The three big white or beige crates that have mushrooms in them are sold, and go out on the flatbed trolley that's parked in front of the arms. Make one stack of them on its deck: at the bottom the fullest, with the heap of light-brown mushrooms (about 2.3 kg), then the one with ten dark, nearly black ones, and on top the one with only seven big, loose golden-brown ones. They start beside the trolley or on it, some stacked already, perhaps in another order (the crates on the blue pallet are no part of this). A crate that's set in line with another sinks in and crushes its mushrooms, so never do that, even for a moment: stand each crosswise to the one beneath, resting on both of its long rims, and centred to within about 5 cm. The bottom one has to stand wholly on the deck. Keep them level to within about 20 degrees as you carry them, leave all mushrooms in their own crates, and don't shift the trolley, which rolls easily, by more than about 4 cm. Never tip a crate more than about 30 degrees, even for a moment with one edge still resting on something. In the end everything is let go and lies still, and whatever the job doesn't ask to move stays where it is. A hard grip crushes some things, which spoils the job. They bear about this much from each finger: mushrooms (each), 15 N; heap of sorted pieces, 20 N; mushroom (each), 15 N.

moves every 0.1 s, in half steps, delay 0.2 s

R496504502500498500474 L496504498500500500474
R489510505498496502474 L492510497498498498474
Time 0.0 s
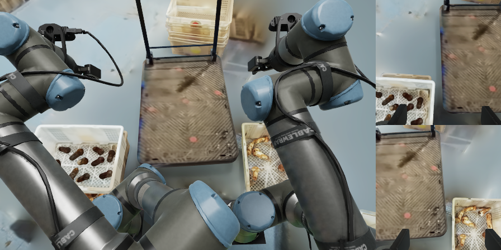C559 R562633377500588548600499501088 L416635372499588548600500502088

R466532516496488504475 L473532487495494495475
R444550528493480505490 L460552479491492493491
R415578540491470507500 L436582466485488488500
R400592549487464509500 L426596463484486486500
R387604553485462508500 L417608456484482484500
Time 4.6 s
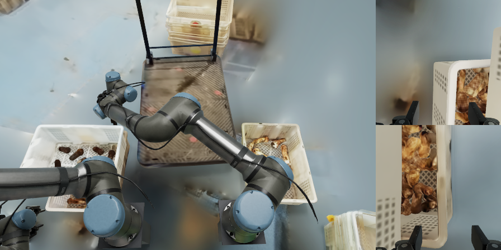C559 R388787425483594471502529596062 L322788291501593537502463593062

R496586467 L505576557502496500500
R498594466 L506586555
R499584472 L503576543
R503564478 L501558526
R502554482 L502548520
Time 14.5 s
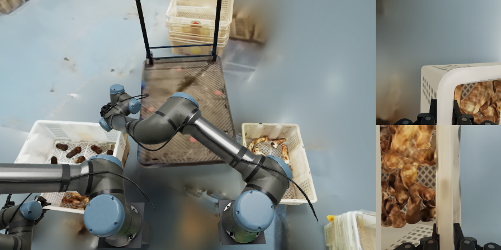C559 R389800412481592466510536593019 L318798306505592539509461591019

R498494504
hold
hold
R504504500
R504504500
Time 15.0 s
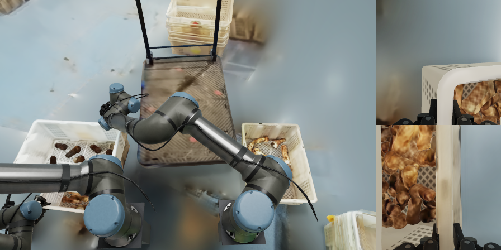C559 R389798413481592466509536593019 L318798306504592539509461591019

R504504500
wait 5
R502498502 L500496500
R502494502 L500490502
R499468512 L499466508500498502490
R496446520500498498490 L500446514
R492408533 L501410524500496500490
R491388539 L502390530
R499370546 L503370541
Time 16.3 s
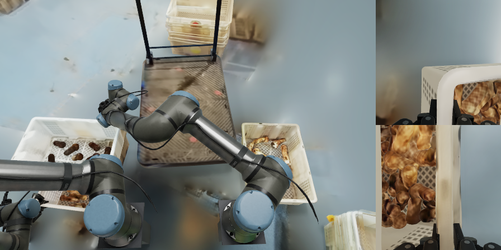C559 R388790415482592466509536593019 L318789308503592539509461592019

R505366547 L505368545
R529372544500506500490 L510376556500506500490
R548382540500510500490 L511384562500510500490
R585406528500518500490 L517410575500520500490
R602424520500524500490 L518424583500524500490
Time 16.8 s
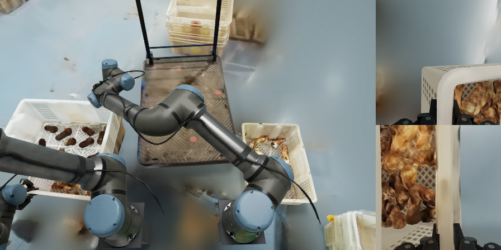C559 R391762425481592466511536593019 L319761319504592539511461591019

R630452507500530500490 L529454592500530500490
R635466502500532500490 L533466595500530500490
R644482495500532500490 L543486596500532500490
R642488493500532500490 L547490596500532500490
R642496489500530500490 L555498593500530500490
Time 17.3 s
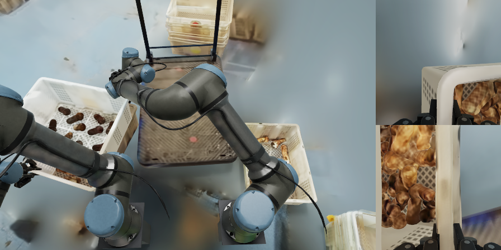C559 R419750427474592471531536588019 L325749340512592537530461587019

R641498486500530498490 L559500594500530498490
R639500486500528498490 L568502593498528498490
R637502486500528500490 L572504593498528498490
R635504484500528500490 L578506592498528500490
R631504481498528500490 L578508592500528500490
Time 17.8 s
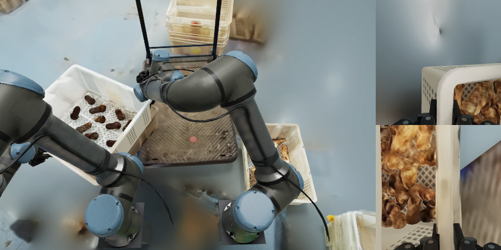C559 R450749424468592478550536579019 L339748361521592533550461578019

R629504481498528500490 L580506592500528500490
R627504479500528500490 L584506592500528498490
R626502477500528500490 L585504595500528498490
R626502477500528498490 L589506595500528498490
R622502476500528500490 L591506595500526500490
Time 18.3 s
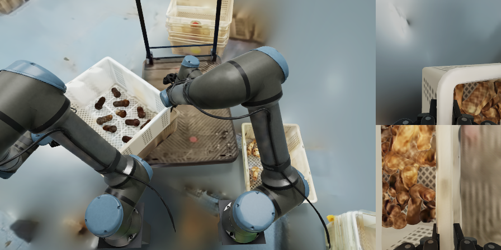C559 R479749420464592486566536566019 L357749382527592528565461565019

R620504474500528500490 L593504596498528500490
R616502473500528500490 L597504596498528500490
R612502471500528498490 L599504596498528500490
R610502471500528498490 L602504595500528500490
R608502470498528500490 L603504597500528500490
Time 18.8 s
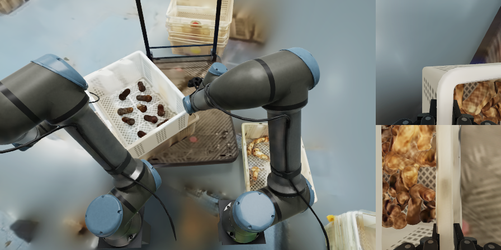C559 R506749414462592494579536550019 L378749405533592521578461549019

R604502472498528500490 L607504597500528500490
R602502470498530500490 L609504597498528500490
R598502469500530500490 L614504596498528500490
R596502471500528500490 L616504594498528500490
R592504471500528500490 L618506594498528500490
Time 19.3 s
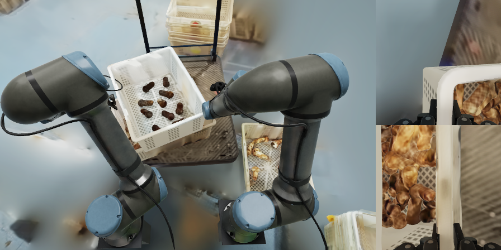C559 R530749408462592503588536531019 L403749427536592513587461530019

R588504472500528498490 L618506592498528500490
R580510473500526500490 L611514584498526500490
R569516478500522500490 L600520574500522500490
R548524484498516500490 L573528551500516500490
R532530486498512500490 L550528536500510500490
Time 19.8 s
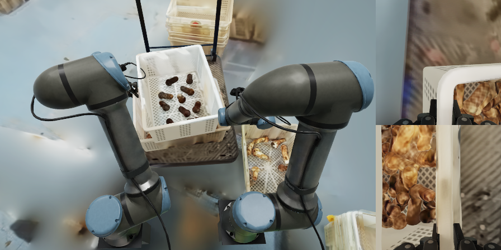C559 R549750403463592511593536512019 L428750447538592505592462512019

R515526490498506500490 L522524515
R507520493 L511518507
R501512494 L500510498
R500508496 L500506500
R501506494 L500504498
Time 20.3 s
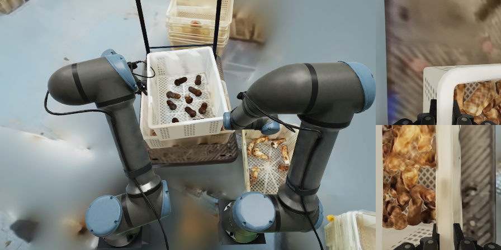C559 R553753402464592513593536508019 L435754452538592504592462508019

R500506496 L500504498
R500506496 L498504498
R500504498
hold
hold
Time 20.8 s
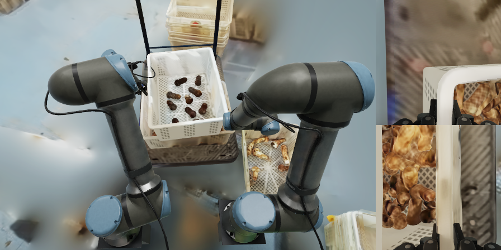C559 R553754401464592513593536507019 L435754452538592504592462508019

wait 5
R500510498 L498512500
R500518498 L500520498
R500528498 L500530498
R502534498 L500534498
R502532498 L500532498
R502526498 L498528498
R500516500 L498518500
R500514500 L498514500
